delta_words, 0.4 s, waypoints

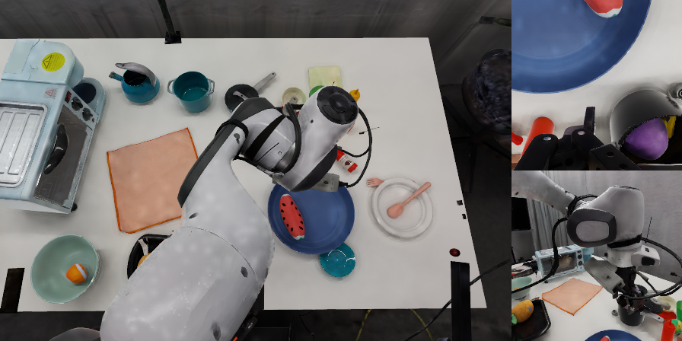R 85 736 275, -12 99 10, -98 -13 12, 74. Camera 882, 0 95 32, 100 0 0

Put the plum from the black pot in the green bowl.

R left 54 away 79 tipaway 3 cw 21 tipright 9 close 1
